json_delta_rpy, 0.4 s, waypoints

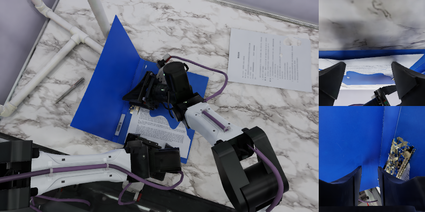R 292 136 45, 1 89 -46, -1 -46 -89, 34. L 176 29 14, 16 -1 -99, 2 100 -1, 89. Camera 129 -11 748, 23 7 -97, 29 -96 0

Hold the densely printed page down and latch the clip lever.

{"right": {"position": {"x": -10.7, "y": -5.6, "z": -30.7}, "rotation": {"roll": -2.7, "pitch": 0.9, "yaw": 1.0}, "grip": 0.38}, "left": {"position": {"x": -14.5, "y": 7.6, "z": -25.1}, "rotation": {"roll": 1.0, "pitch": 4.8, "yaw": -0.4}}}
